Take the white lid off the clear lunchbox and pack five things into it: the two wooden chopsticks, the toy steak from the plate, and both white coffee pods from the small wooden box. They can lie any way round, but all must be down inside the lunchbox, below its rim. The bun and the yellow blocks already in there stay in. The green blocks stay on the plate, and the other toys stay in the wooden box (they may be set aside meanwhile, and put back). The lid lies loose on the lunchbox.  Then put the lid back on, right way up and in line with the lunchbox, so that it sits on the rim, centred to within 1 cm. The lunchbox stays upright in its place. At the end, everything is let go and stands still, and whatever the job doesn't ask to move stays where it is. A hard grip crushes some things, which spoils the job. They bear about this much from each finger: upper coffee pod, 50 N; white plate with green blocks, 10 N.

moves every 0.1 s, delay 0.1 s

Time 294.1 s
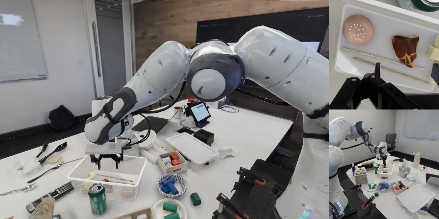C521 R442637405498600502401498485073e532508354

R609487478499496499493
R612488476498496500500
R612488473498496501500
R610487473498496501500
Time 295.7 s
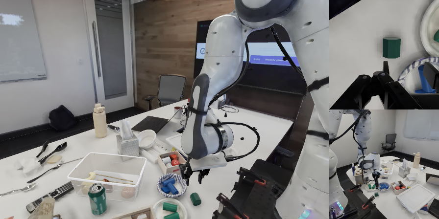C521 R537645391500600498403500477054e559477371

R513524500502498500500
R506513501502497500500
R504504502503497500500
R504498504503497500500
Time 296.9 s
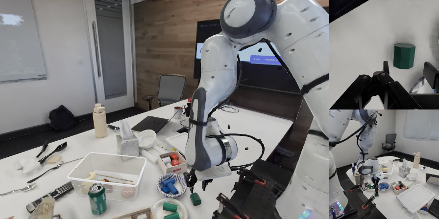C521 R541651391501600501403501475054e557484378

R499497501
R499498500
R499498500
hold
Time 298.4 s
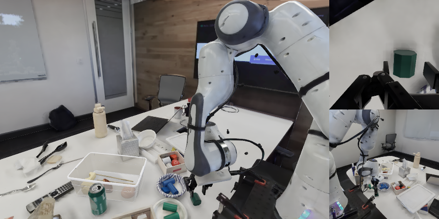C521 R541658388502600500403502475054e555490381

R495522504
R494515504
R494511504
R495509504
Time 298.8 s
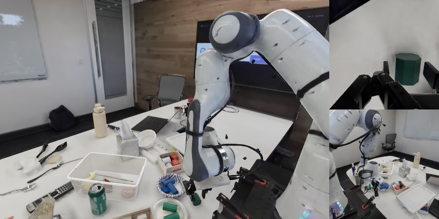C521 R540661389502600500403501476054e553495384

R497509503
R499507501500500500460
R500505501500501500460
R500502500500501500460
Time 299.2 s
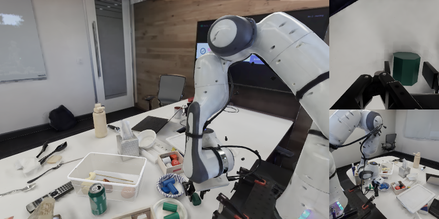C521 R540663389501600500403501475042e553496385

R500499501500501500460
R500499500500501500463
R500499500500501500463
R500499500500501500463
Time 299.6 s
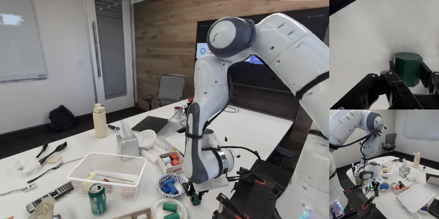C521 R540664390501600500403501475038e552497385

hold
hold
hold
hold
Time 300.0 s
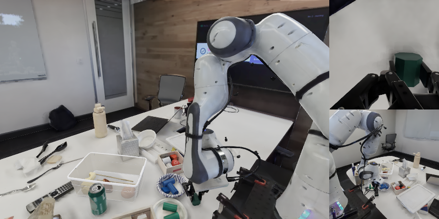C521 R540664390501600500403501476038e553496385

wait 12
R501490500
R501481500
R497467497
R493455493
R482455486
R472458480
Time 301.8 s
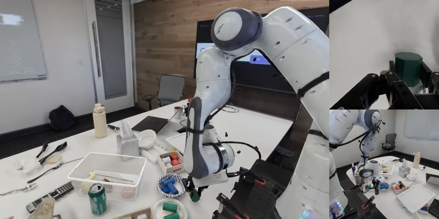C521 R537656391500600501403500475038e553490379

R454469469
R441480462
R430489458
R424495458
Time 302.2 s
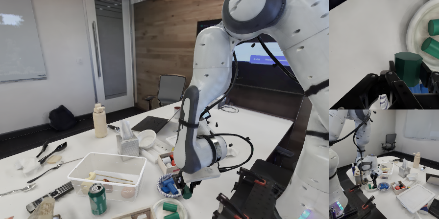C521 R523648382500600501403500474038e550482363

R431504464
R440511471
R458522482
R472532490
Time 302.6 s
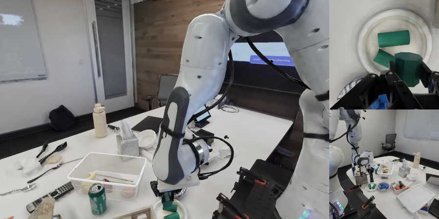C521 R503647371499600501403499474038e544483347

R485539497
R491543499
R494541498
R494539498
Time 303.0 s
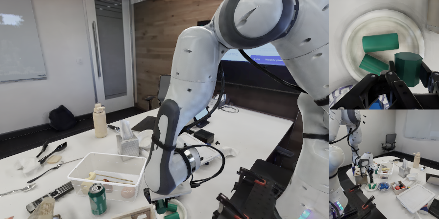C521 R501655370501600501403502474038e539490346

R494529497
R494520498
R494513497
R494508497
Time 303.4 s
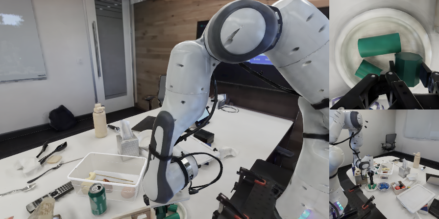C521 R500661371502600501403502475038e536495347

R495506496
R496506496
R497506497499501501514
R498506499500500500513
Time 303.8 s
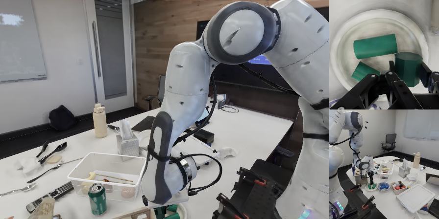C521 R499662370501600500403501476038e535496347

R499504501500499500513
R500502501500499500507
hold
hold
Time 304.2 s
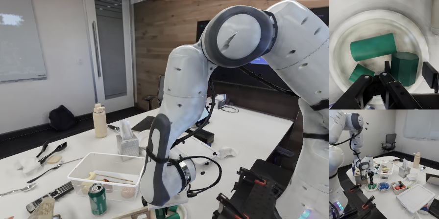C521 R499663370501600500403501476051e535497347

hold
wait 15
R501490501
R501481502
R503468510500503500500
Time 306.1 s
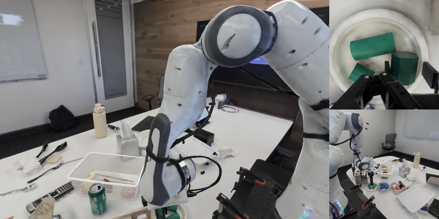C521 R498662370500600500403500476051e536495347

R506457518500507499500
R510457534499519498500
R513461546499530498500
R514469557499537499500
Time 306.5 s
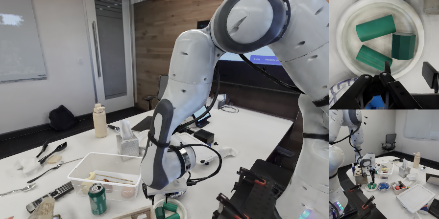C521 R499651380499600501401500489051e540489348

R515478563499541499500
R515483566498542498500
R512487569498543499500
R507487571498543499500
